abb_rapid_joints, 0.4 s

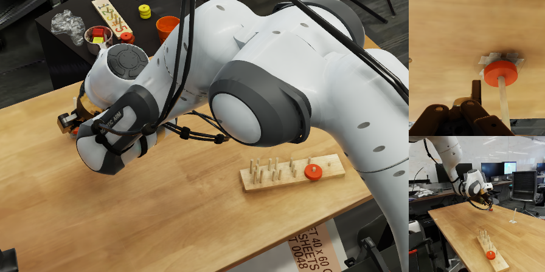R joints 26 48 -2 -101 7 181 7, 718 303 61, 50 20 -85, -21 97 11, 57. Camera -156 437 1003, 59 -28 -76, -44 -90 0
MoveAbsJ [26.0,47.9,-2.4,-100.6,6.7,181.1,7.5], vmax, fine, tool0;
g_MoveTo 56.6;

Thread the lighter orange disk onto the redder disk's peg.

MoveAbsJ [26.1,54.5,-3.4,-91.7,6.2,177.7,7.3], vmax, fine, tool0;
g_MoveTo 56.1;
